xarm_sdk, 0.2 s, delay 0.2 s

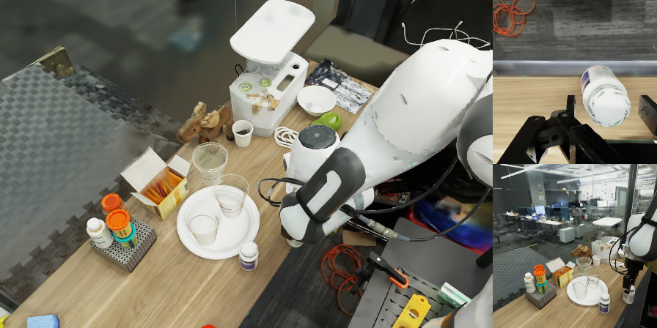R 408 -69 76, -1 0 -100, 0 100 0, 61. Camera 242 396 978, 34 -49 -80, -82 -57 0
arm.set_servo_cartesian([408.1, -69.3, 76.0, -179.9, -0.3, -179.9])
arm.set_gripper_position(629)

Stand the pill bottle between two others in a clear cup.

arm.set_servo_cartesian([408.3, -68.8, 76.0, -179.9, -0.3, -179.9])
arm.set_gripper_position(207)
